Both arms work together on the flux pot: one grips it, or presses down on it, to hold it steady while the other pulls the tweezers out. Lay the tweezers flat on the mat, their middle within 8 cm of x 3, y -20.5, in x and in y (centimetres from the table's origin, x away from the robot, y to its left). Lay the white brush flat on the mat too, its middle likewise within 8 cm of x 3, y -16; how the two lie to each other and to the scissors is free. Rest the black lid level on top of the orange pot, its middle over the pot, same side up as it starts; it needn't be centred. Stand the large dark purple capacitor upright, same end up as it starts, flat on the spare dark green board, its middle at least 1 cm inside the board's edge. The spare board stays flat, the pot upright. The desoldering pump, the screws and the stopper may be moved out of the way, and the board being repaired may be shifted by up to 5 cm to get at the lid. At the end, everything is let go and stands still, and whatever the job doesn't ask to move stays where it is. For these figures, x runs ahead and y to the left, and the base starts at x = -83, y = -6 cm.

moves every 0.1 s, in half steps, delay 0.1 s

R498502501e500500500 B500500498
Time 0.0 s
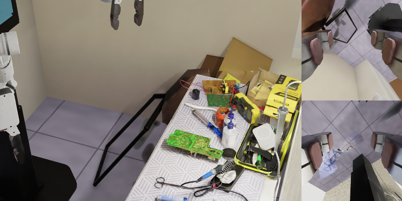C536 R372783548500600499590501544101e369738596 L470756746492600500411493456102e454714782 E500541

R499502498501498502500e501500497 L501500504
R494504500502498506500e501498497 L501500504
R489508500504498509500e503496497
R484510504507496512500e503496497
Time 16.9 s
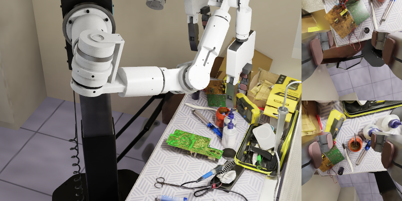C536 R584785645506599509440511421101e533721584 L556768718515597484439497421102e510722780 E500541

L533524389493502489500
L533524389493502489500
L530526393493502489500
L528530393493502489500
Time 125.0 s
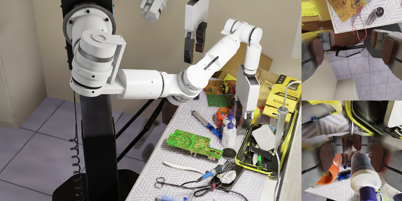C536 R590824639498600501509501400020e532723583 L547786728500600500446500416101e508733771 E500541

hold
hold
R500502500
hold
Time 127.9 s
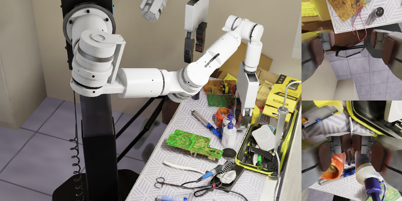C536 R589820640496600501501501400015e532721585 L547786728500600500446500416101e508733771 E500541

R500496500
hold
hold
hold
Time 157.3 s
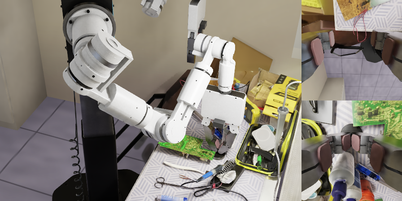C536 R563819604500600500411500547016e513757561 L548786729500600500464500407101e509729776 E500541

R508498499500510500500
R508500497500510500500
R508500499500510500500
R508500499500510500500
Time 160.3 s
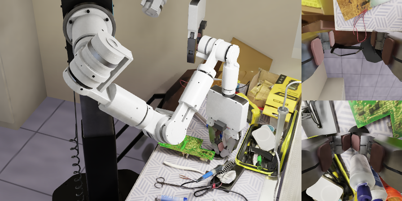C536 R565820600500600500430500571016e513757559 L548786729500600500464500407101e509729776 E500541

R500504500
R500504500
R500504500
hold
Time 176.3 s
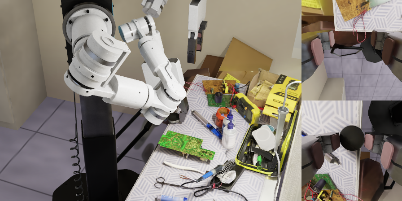C536 R523821656523597491412525540057e515742592 L548786728500600500463500407101e509729776 E500541

R512468500
R520456499
R538444501
R552438503
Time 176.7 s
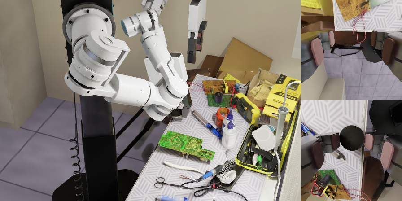C536 R527811655523597491411525539057e518737593 L548786728500600500463500407101e509729776 E500541

R560440502
R568442501
R579456498e519474496
R587468497e517480492
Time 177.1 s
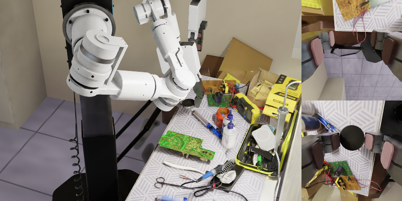C536 R540801655523597491411525539057e523730593 L548786728500600500463500407102e509729776 E500541

R587482495
R592490493
R586498491
R577502494e507492495
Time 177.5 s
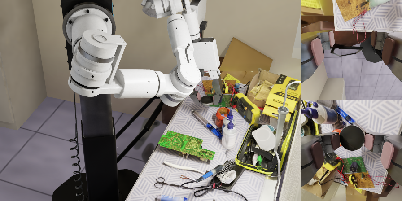C536 R558798654523597491411525539057e527725591 L548786728500600500463500407102e509729776 E500541

R559510493e498506498
R543518495
R529520496
R521516497
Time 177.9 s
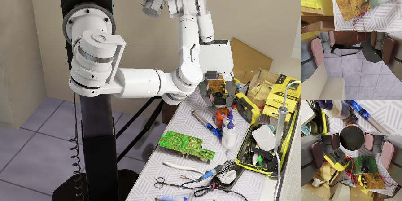C536 R570800653523597491411525539057e528724590 L548786728500600500463500407102e509729776 E500541

R510508497
Re496508501
Re496508503
hold
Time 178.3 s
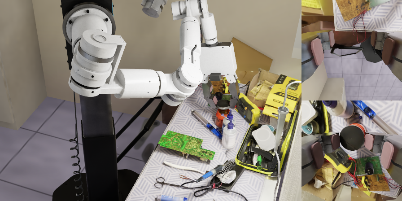C536 R573801653524597491412525539057e528724589 L548786728500600500463500407102e509729776 E500541

hold
hold
R498512498
R499524496
R498524498
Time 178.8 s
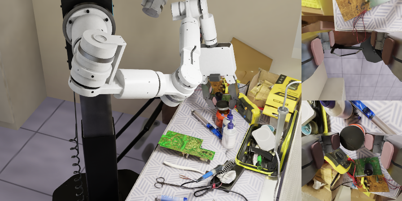C536 R572803652523597491412525540057e527726589 L548786728500600500463500407102e509729776 E500541

R498520498
R498518498
R500516500
R500510500500500500512e492514503
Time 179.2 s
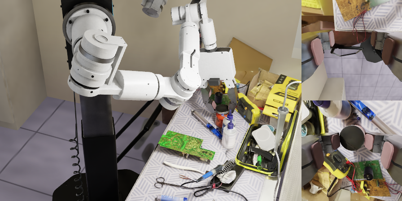C536 R572807652523597491412525539057e526728588 L548786728500600500463500407102e509729776 E500541

R500502500500500500512e492512503
R498500502500500500514
R500500500500500500511
hold
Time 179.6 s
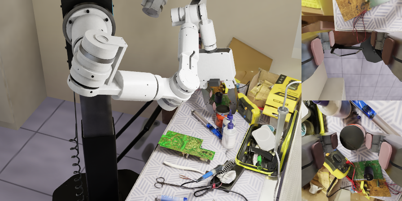C536 R573808652524597491412525539077e525729589 L548786728500600500463500407102e509729776 E500541

hold
hold
hold
hold
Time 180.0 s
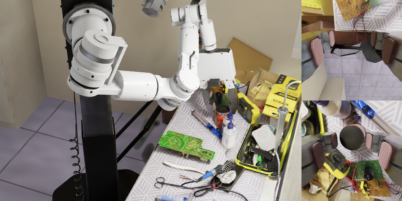C536 R573808652523597491412525539078e525729589 L548786728500600500463500407102e509729776 E500541

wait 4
R498486500
R498474502
R496456503
R492442501
R478436495503500506523
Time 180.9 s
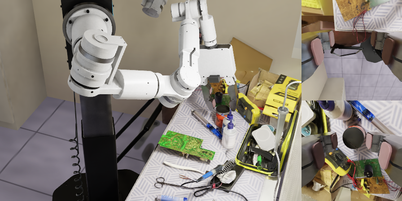C536 R572801651523597490412525539078e526727590 L548786728500600500463500407102e509729776 E500541

R467436492506500513523
R463438489508500515507
R461442487506500515500
R471460488505500511500e504494502
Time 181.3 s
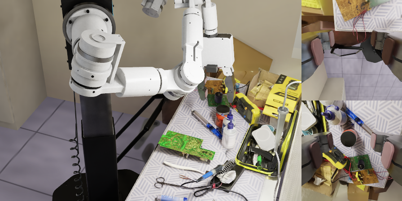C536 R564788650513599494409515540101e529722589 L548786728500600500463500407102e509729776 E500541

R483474494503500506500e500500502
R490490499
hold
hold
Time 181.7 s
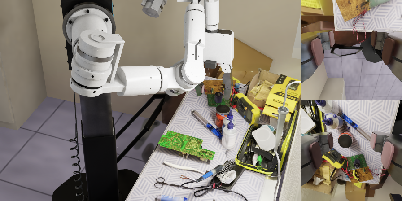C536 R561783648509600496409510540101e530721589 L548786728500600500463500407102e509729776 E500541

hold
hold
hold
hold
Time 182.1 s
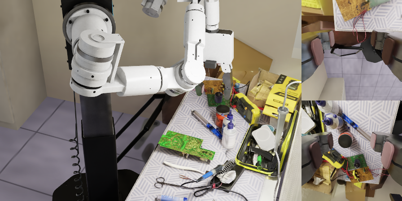C536 R561783648509600496409510540101e530721589 L548786728500600500463500407102e509729776 E500541

hold
hold
hold
hold
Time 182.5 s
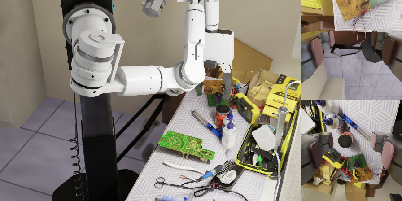C536 R561783648509600496409510540101e530721589 L548786728500600500463500407102e509729776 E500541

hold
hold
hold
hold
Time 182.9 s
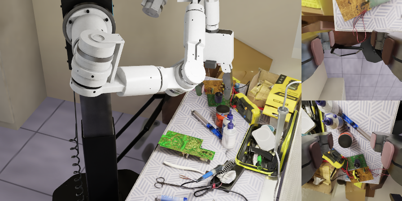C536 R561783648509600496409510540101e530721589 L548786728500600500463500407102e509729776 E500541

done
